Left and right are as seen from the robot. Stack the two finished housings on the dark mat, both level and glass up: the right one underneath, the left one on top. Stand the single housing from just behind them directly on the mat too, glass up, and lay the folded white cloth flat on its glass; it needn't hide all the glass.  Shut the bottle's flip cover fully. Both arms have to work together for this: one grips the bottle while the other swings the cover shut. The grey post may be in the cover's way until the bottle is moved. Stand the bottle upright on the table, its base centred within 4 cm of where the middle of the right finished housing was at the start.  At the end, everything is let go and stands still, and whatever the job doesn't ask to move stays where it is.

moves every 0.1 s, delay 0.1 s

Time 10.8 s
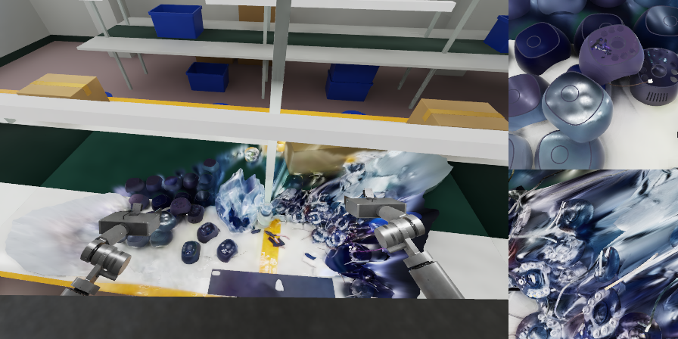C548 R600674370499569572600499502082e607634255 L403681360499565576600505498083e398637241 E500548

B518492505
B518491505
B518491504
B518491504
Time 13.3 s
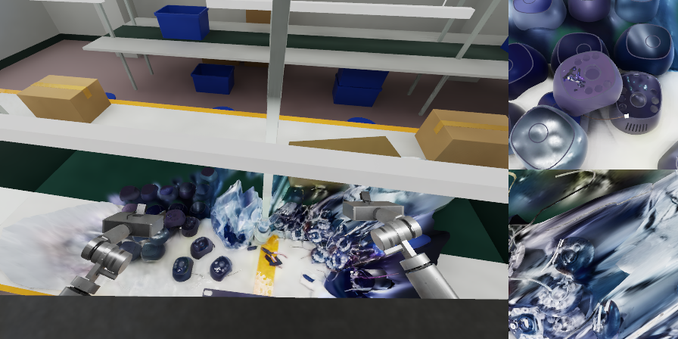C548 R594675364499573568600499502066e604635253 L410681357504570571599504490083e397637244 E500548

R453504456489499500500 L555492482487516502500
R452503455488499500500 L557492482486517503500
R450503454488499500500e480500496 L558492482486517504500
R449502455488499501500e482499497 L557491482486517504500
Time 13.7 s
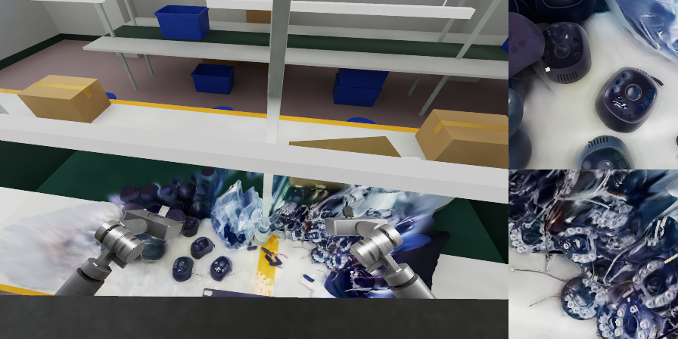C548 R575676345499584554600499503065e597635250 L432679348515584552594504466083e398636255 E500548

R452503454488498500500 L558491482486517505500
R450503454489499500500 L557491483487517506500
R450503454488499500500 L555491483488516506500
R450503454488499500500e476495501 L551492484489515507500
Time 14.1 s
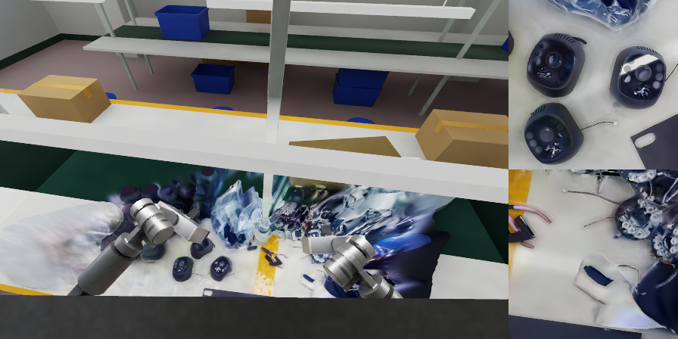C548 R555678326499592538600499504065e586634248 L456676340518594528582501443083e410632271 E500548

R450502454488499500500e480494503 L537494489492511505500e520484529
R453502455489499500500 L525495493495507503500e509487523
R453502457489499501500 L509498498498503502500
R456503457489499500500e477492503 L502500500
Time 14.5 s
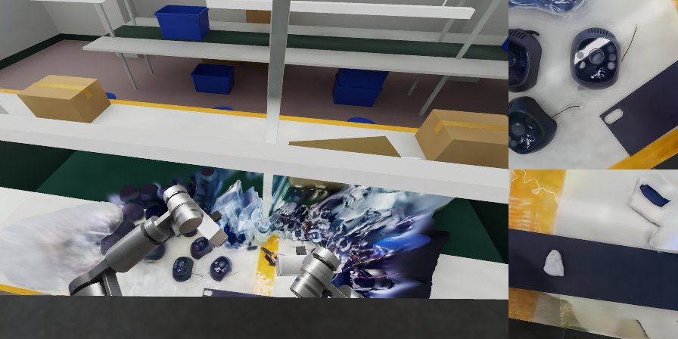C548 R535679306499598521600500505065e575632247 L470674335515598515573500431083e419626281 E500548

R468501470492500500500e490495511 L500500500
R481500483496499499500 Le493498506
R490500492 Le493498506
R497500498e502500505
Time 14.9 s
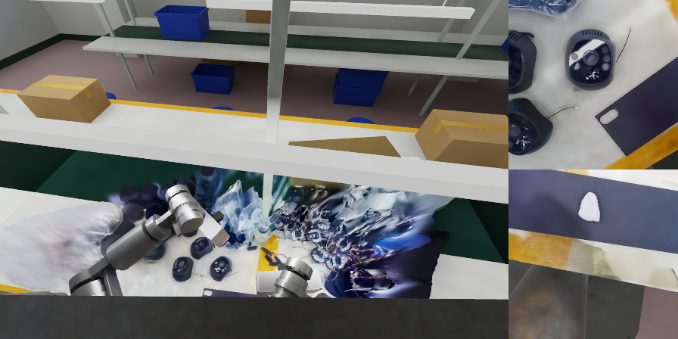C548 R522680294499599510600501505065e569629248 L471674335515598515573499431083e418625282 E500548

Re503501504
hold
hold
R500507500e500507500 L500507500e499507501
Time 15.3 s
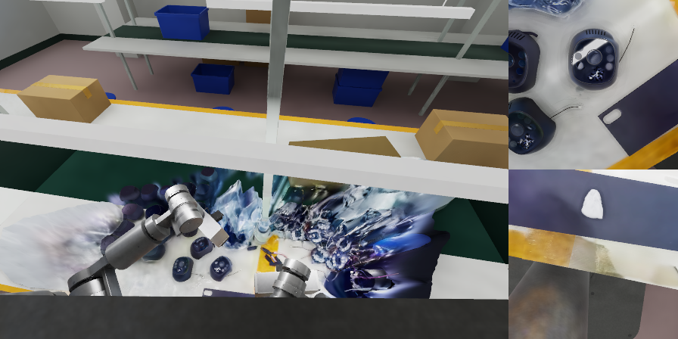C548 R522680294499599510600500506065e569630249 L470674335515598515572500431083e418626283 E500548

R500514500e500514501 L500515500e500514501
R500518500e500518500 L501518500e500518501
R500518500e500518500 L500518500e500518501
R500518500e500518500 L500518500e500518500
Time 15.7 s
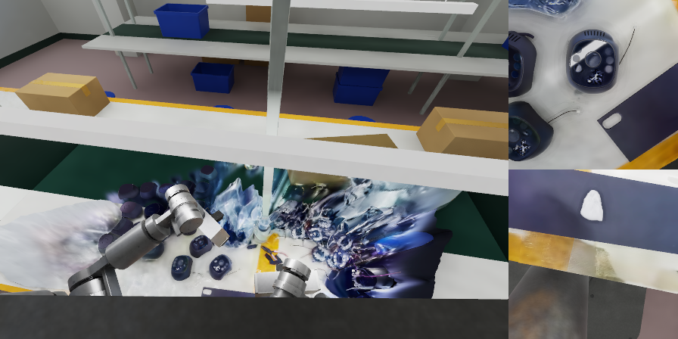C548 R522680294499599510600500506065e569629249 L471674335515598515572499431083e418625283 E500548

R500518500e500518500 L500518500e500518500
R500518500e500518500 L500518500e500518501
R500518500e500518500 L500518500e499518501
R500518500e500518500 L500518500e500518500
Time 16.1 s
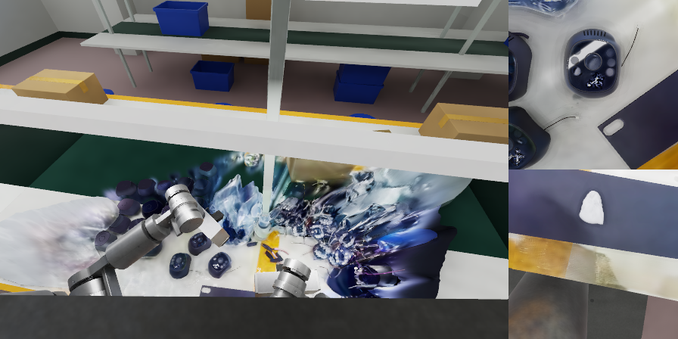C548 R522680294499599510600500506065e569629249 L471674335515598515572499431083e418625283 E500548

R500519500e500518500 L500518500e500518500
R500519500e500518500 L501519499e500518500
R500518500e500518501 L500519500e500518500
R500518500e500518501 L500518500e500518500
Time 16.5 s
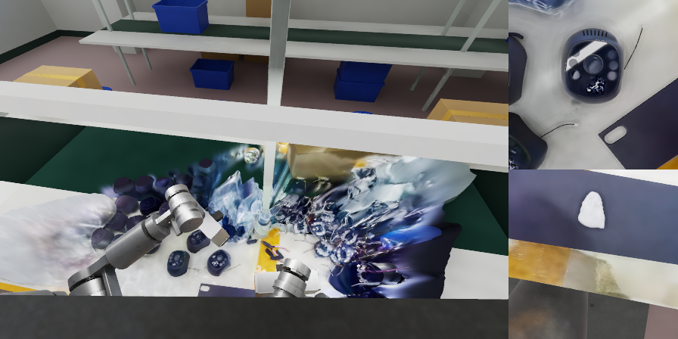C548 R522680294499599510600500506065e569629249 L471674335515598515572499431083e418625283 E500548

R500518500e500518500 L500518500e500518501
R500518500e500518500 L500518500e499518500
R500518501e500518500 L500518500e500518500
R500518501e500518500 L500518500e500518500
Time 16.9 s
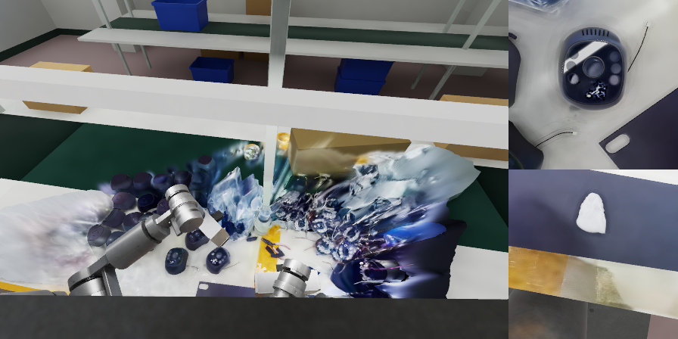C548 R522680294499599510600500506065e569629249 L471674335515598515572499431083e418625283 E500548

R500518500e500518500 L500518500e500518500
R500518500e500518500 L500518500e499518500
R500518500e500518500 L500518500e499518500
R500518500e500518500 L500518500e500518500
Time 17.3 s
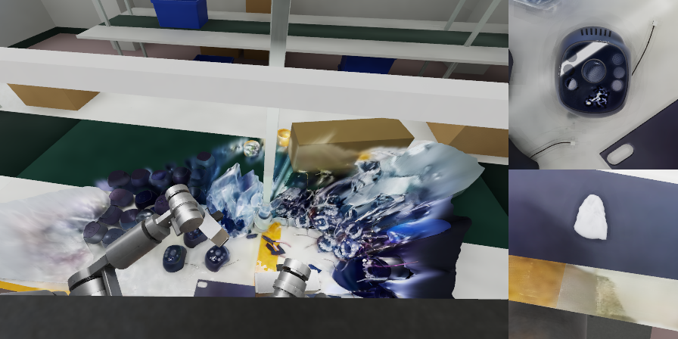C548 R522680294499599510600500505065e569629249 L471674335515598515572499431083e418625283 E500548

R500518500e500518500 L500518500e500518500
R500518500e500518500 L500519500e500518500
R500518500e500518500 L500519500e500518500
R500518500e500518500 L500518499e500518500
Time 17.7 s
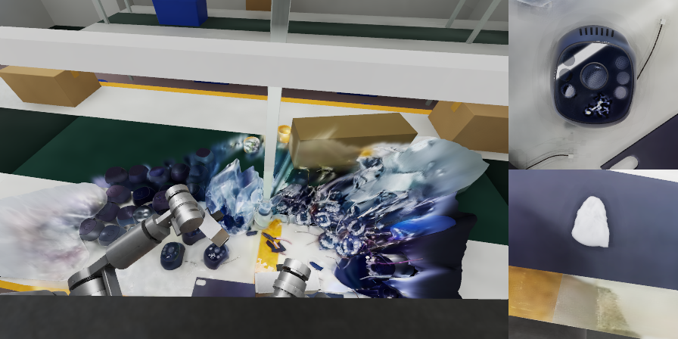C548 R522680294499599510600500505065e569629249 L471674335515598515572499431083e418625283 E500548

R500518500e500518500 L500518500e500518501
R500518500e500518500 L501518500e500518501
R500513500e500512500 L500512500e500512501
R500507500e500506500 L500506500e500506500
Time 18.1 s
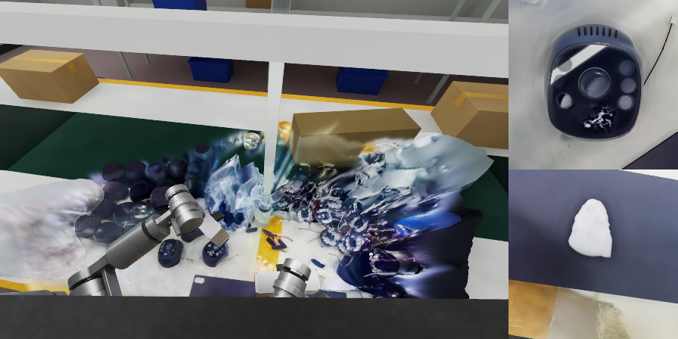C548 R522680294499599510600500505065e569629249 L471674335515598515572499431083e418625283 E500548

R500503500e500504500 L500503500e500504500
R500503500e500505500 L500503500e500504501
R500503500e499505500 L500503500e500505501
R500503500e500505500 L500504500e500504501
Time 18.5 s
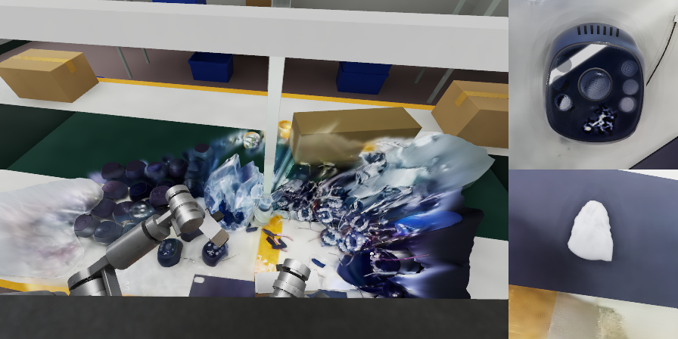C548 R522680294499599510600500505065e569629249 L471674335515598515572499431083e418625283 E500548

R500503500e500504500 L500503500e500503501
R500503500e500504500 L500503500e500504501
R500503500e499505500 L500503500e500505501
R500503500e499506501 L500503500e500506502
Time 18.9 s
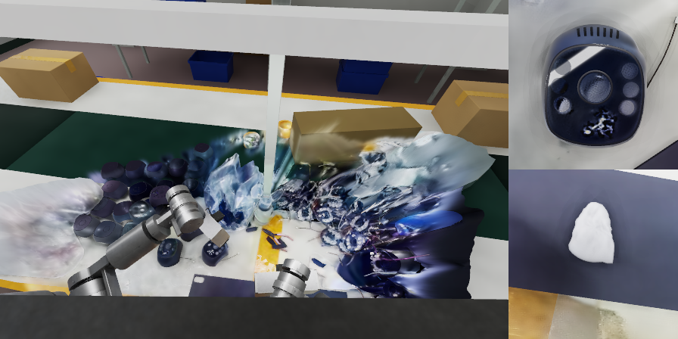C548 R522681294499599510600500506065e569629249 L471674335515598515572499431083e418625283 E500548

R500503500e500505500 L500503500e500505501
R500503500e500504500 L500503500e500503500
R500503500e500504500 L500503500e500504501
R500503500e499505500 L500503500e500505501
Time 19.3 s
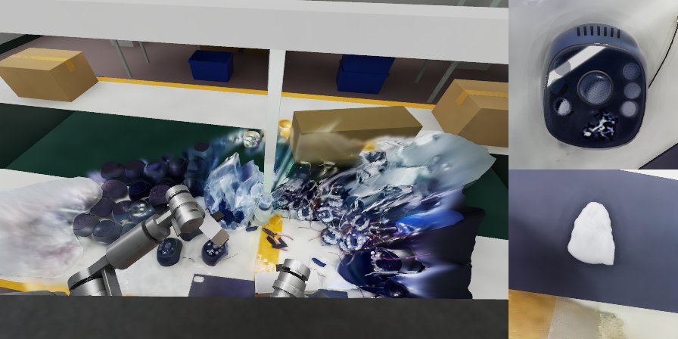C548 R522680294499599511600500506065e569629249 L471674335515598515573499431083e418625283 E500548

R500503500e499506500 L500503499e500506502
R500503500e500504500 L501503500e500504501
Re500502500 Le500501501
Re500502500 Le500501501
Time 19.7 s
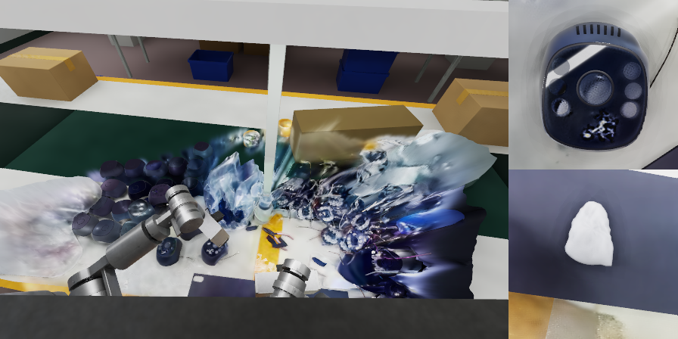C548 R522680294499599510600500505065e569629249 L471674335515598515572499431083e418625282 E500548

Re500502500 Le500502501
Re500502500 Le500501501
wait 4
L498511498500501500500
L497521497
L495530495500502501500
L495534495500503501500
L496530496
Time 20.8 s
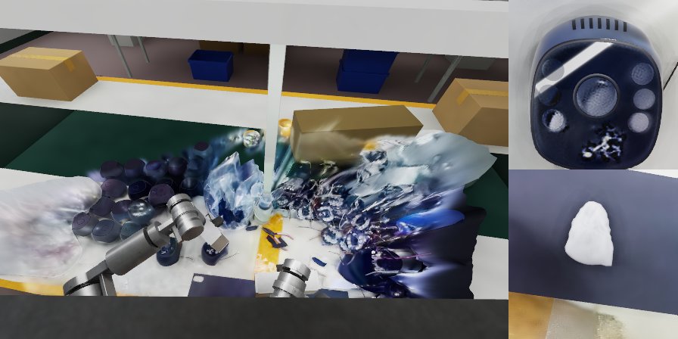C548 R522680294499599510600500505065e569629249 L470683334515598515571500430083e416627280 E500548

L498525498
L499521499
L499519499
L499511500500501500495
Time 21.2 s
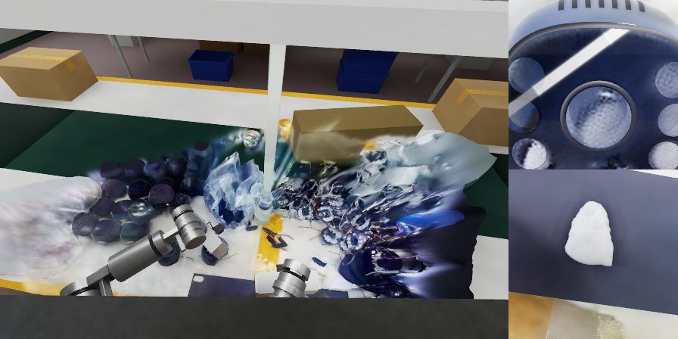C548 R522680294499599510600500506065e569629249 L469693333515598515570500429083e414628278 E500548

L499504500500501500495
L500501500500500500490
L500501500500500500490
L500501500500500500490
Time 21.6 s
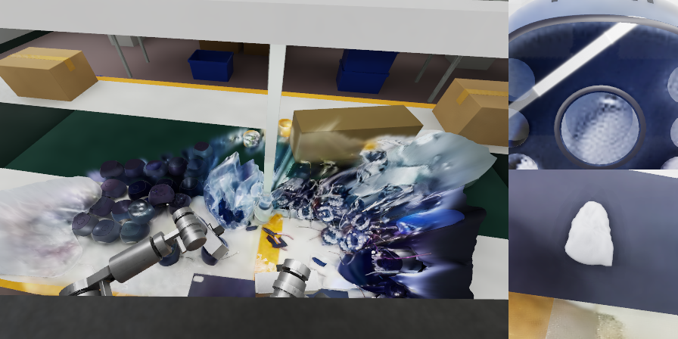C548 R522680294499599510600500506065e569629249 L469695334515598515570500428077e414629278 E500548

L500500500500500500495
L500486500500500500495
L500473500500500500495
L501470490500507499505
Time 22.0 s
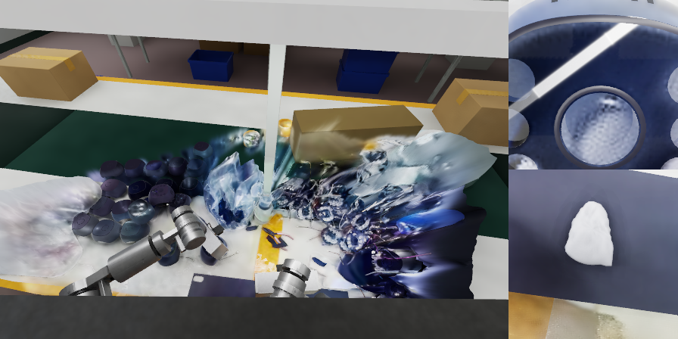C548 R522680294499599510600500506065e569629249 L469691333515598514569500428077e414629278 E500548

L500472479500514500500
L499483469500526500500
L500494463500536500500
L497499458500539500500e486508486
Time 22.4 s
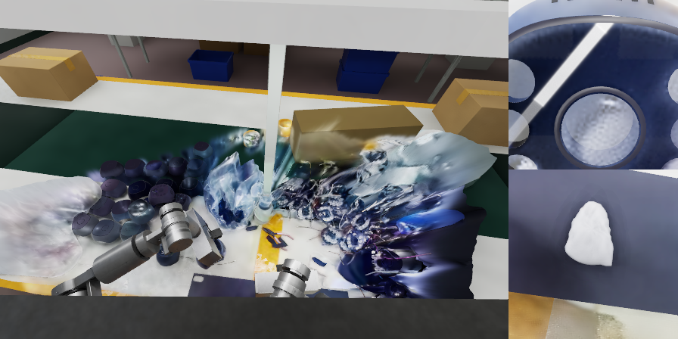C548 R522680294499599510600500506065e569629249 L469681323519598509545500411077e409629278 E500548

L497500455500540500500e491510482
L499503456500537500500
L498504460500537500500
L498513471500525500500e498507486
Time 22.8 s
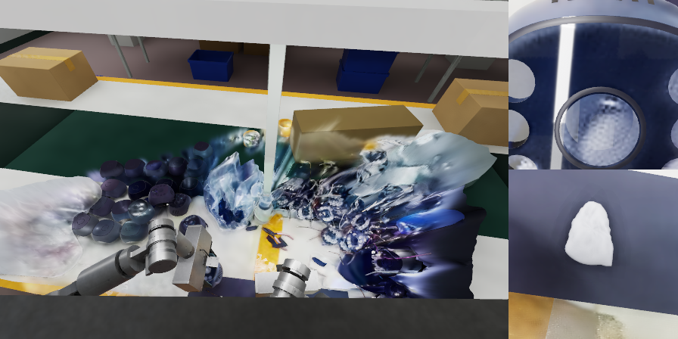C548 R522680294499599510600500506065e569629249 L468682304521598498488500401077e404631273 E500548

L498521482500513500500e505511476
L501525488499505500500
L500527497
L499519499e510507482
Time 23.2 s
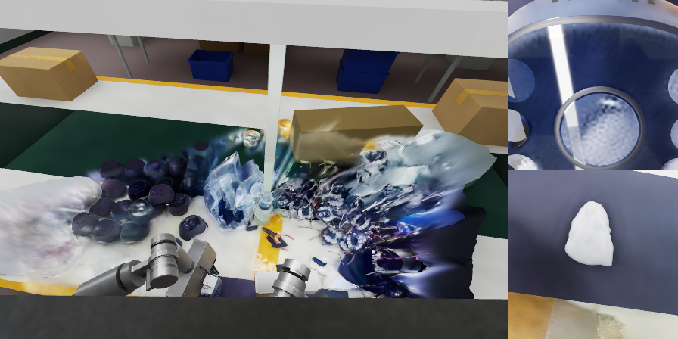C548 R522680294499599510600500506065e569629249 L468690298520598494469500405077e403633267 E500548

L499511499e514508480
L502505498
L501502499
hold
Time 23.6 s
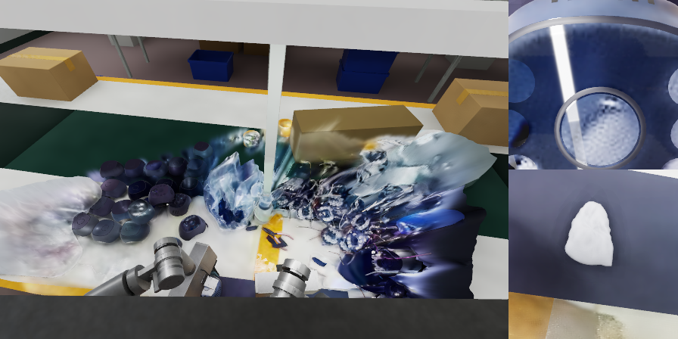C548 R522680294499599510600500506065e569629249 L467694298520598494469500405078e406635262 E500548

hold
L500501500500500500514
L500501500500500500505
L500490500
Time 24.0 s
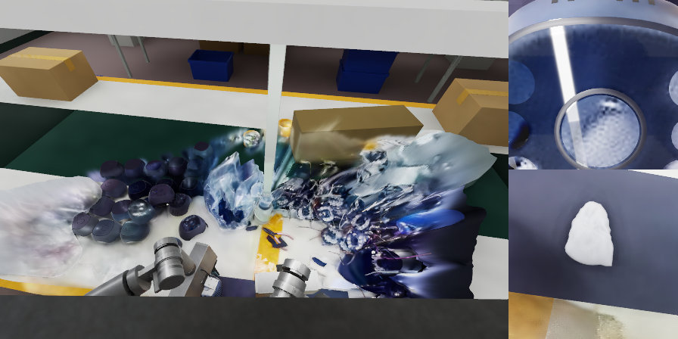C548 R522680294499599510600500506065e569629249 L467694298520598494469500405080e406635262 E500548

L500479500e515503493
L500468501500509500500e517500502
L500462500499518499500
L484469514500528499500
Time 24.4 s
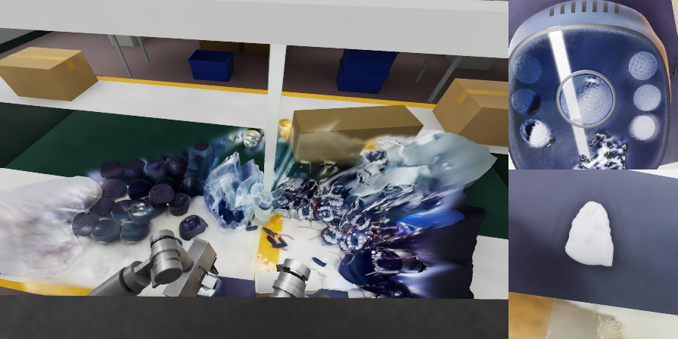C548 R522680294499599510600500506065e569629249 L467684297518598491460499408082e409634264 E500548

L469479525501534500500
L456488535502534501500e471480539
L451494538501534500500e468477535
L449497538500534500500
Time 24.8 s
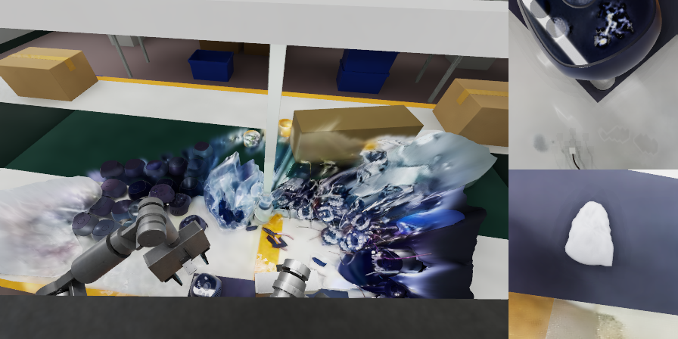C548 R522680294499599510600500506065e569629249 L454676307513598483420501440082e401627279 E500548

L449497538500533501500
L452496536501531501500
L454496534501530501500
L466498524500522501500
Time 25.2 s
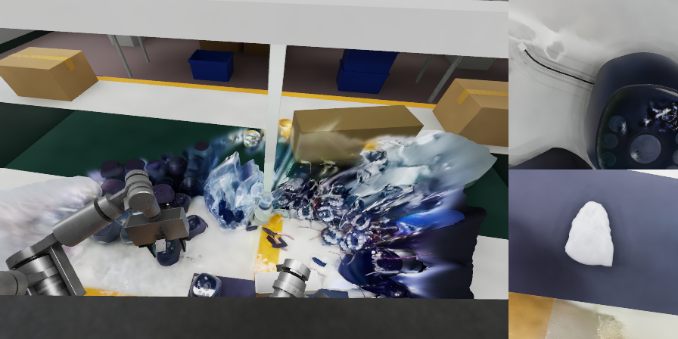C548 R522680294499599510600500506065e569629249 L433675322504598479401501486082e389616292 E500548

L477499517500514500500
L489500508500507500500
L497500502
L500500500
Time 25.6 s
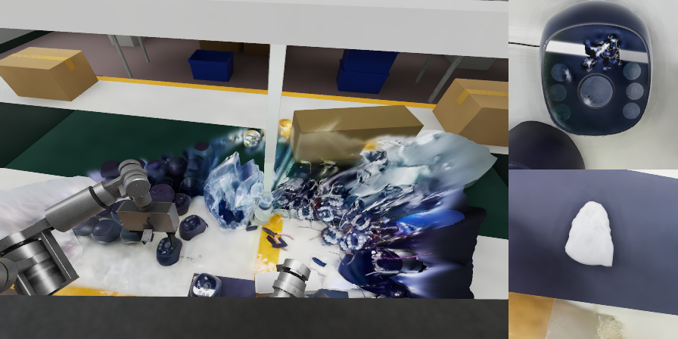C548 R522680294499599510600500506065e569629249 L425674328499598479400500504082e385610296 E500548

hold
L500511500
L499521499
L499529497
L499533498
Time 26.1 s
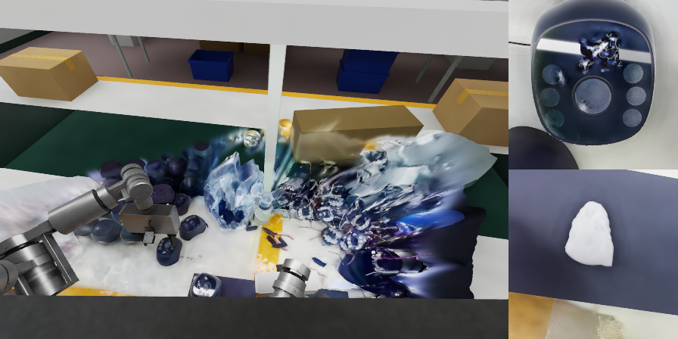C548 R522680294499599510600500506065e569629249 L425680328499598479400500504082e385612295 E500548

L499529498
L499524498e508511492
L500521499e509510493
L501519499
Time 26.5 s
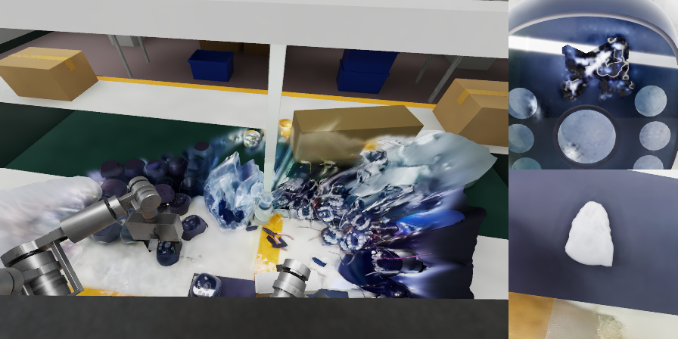C548 R522680294499599510600500506065e569629249 L424691328499598479400500504082e388615292 E500548

L500510500500500500495
L500503499500500500495
L501501500500500500490
L500501500500500500490
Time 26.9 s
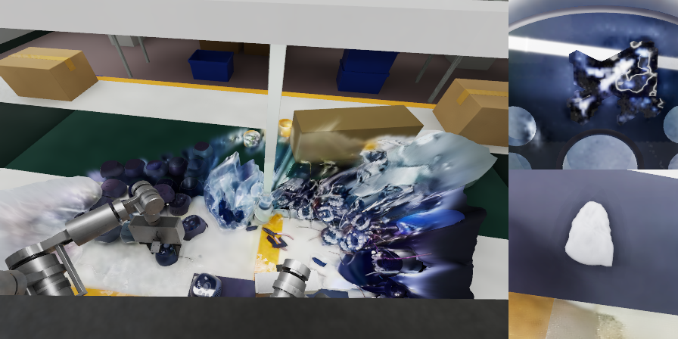C548 R522680294499599510600500506065e569629249 L424695328499598479400500504078e389616291 E500548

L500500500500500500490
L500500500500500500495
L500501500500500500495
L500487500500500500495
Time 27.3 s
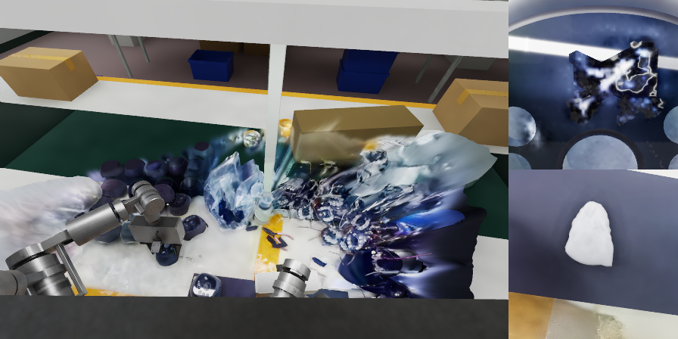C548 R522680294499599510600500506065e569629249 L424695328499598479400500504077e389616292 E500548

L500474500500500500505
L506463498
L510457494
L521470487501484500500
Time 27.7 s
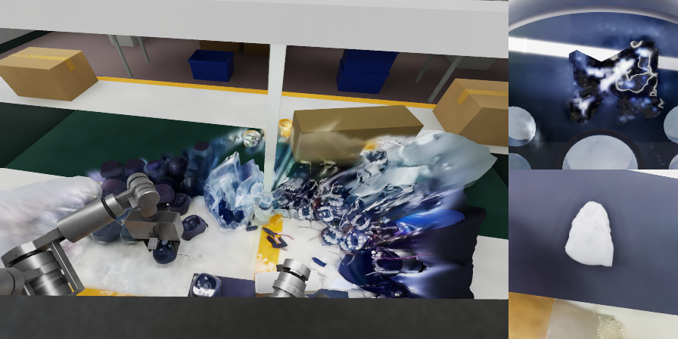C548 R522680294499599510600500506065e569629249 L426683326499598479400500504077e388616292 E500548

L529484481501468500500
L538494473500463499500
L544498470500463499500
L547500467500463499500
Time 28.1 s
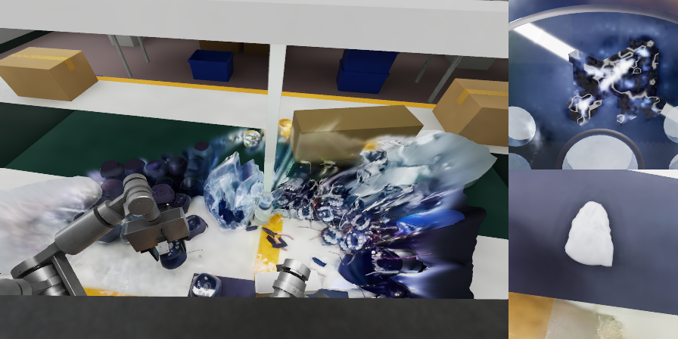C548 R522680294499599510600500506065e569629249 L439676318508598482409499458077e393622286 E500548

L547500467500463499500
L547499467499464498500
L546499467499464498500
L536504474500471499500
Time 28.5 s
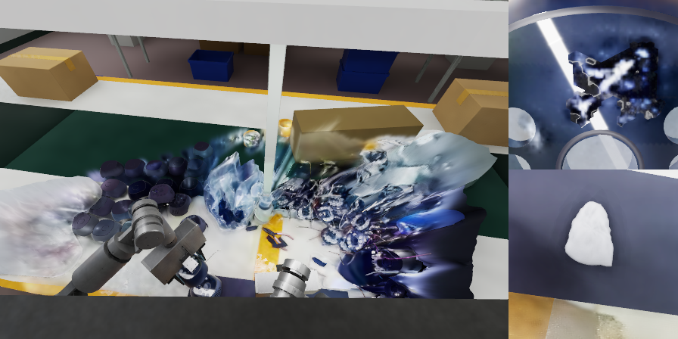C548 R522680294499599510600500506065e569629249 L458675305517598489446500416077e407632271 E500548

L525509481500479500500
L513518489499490500500
L507524494
L501524498
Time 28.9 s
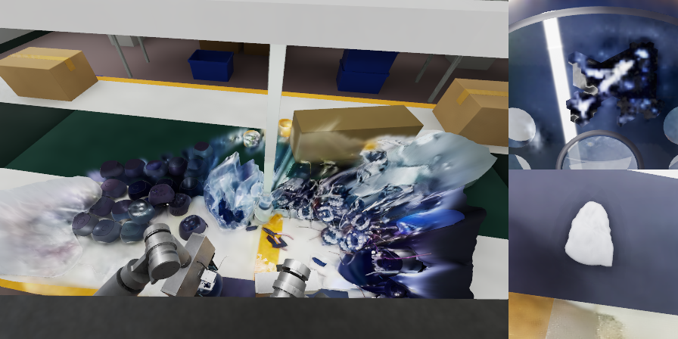C548 R522680294499599510600500506065e569629249 L468680298520598494469500405077e416636259 E500548

L499522499
L499516500
L499511499
L500505499
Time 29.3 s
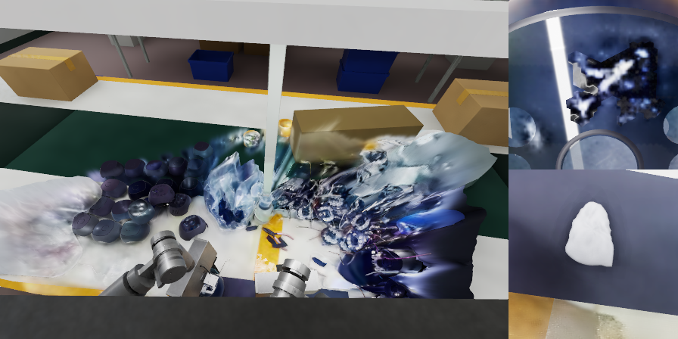C548 R522680294499599510600500506065e569629249 L468688298520598493469500405077e414636258 E500548

L500502500
hold
hold
L500500500500500500514
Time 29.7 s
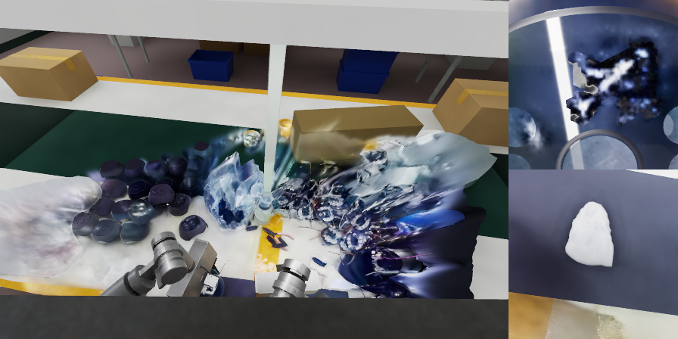C548 R522680294499599510600500506065e569629249 L468689298520598493469500405077e414636257 E500548

L500500500500500500505
L500488500
L500476500
L499464505501492498500
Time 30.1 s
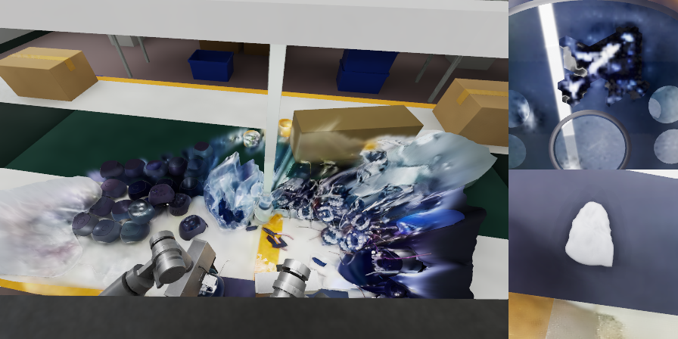C548 R522680294499599510600500506065e569629249 L467686297519598493469499405082e415636258 E500548

L498457510500484497500
L489473533500478497500
L480490555500474496500e489493527
L475499562500475497500e480491531
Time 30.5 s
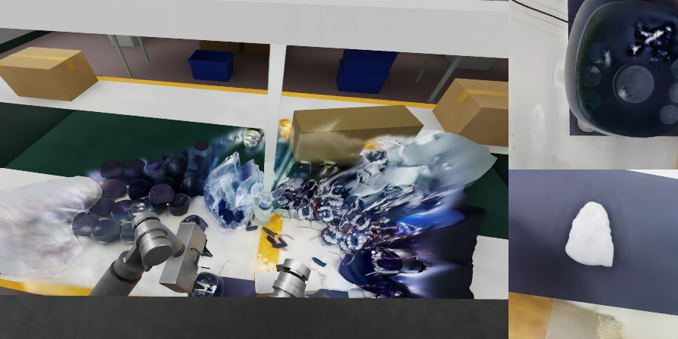C548 R522680294499599510600500506065e569629249 L465673307525597498494500400082e418634262 E500548

L473501563501477498500
L474502562501476497500
L474502562501476497500
L475502560501478497500e486486528
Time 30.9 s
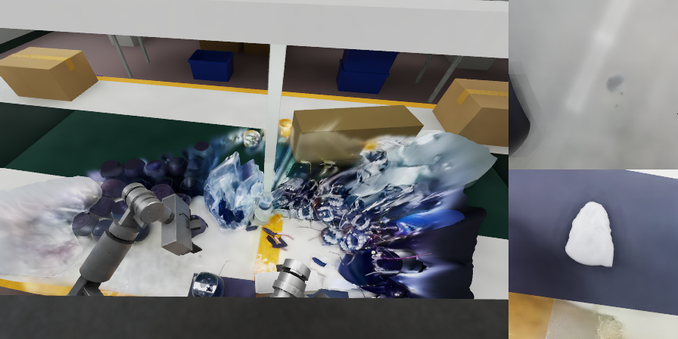C548 R522680294499599510600500506065e569629249 L454673334528596509530500405082e413630274 E500548

L477502557502479497500e485485528
L480501543501484499500
L488500528501490499500
L495500514501495500500
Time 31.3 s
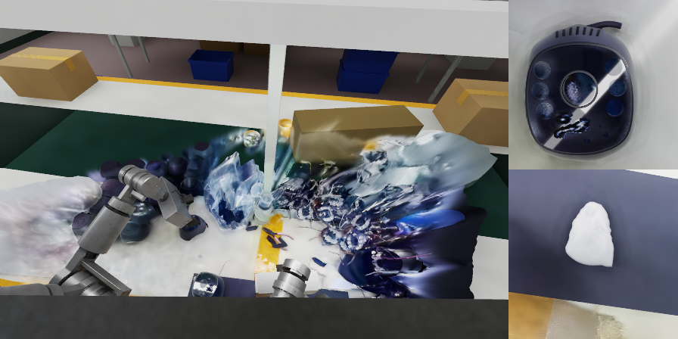C548 R522680294499599510600500506065e569629249 L445674354528594518555500416082e409625283 E500548

L498501503
hold
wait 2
R500512498499502500495 L500510499
R500524497499504501495 L500521497500501500500
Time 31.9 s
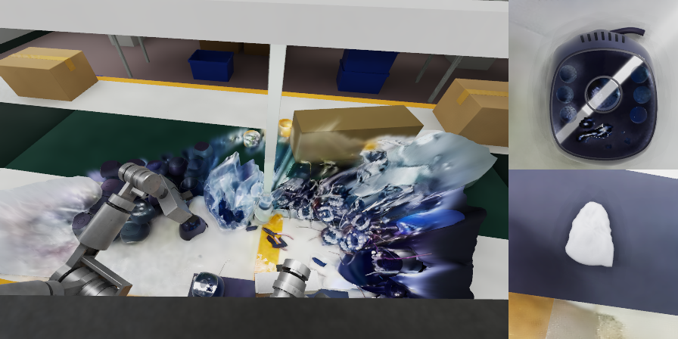C548 R522681294499599511600500505063e570629249 L444675357527594519557500418082e409624284 E500548

R502533495500505500490e515506502 L499529495
R502538493500505500490e516505505 L499532495499502500500
R503533497500502499490 L499529496e493503496
R502525499500501499493 L499524498e493502498
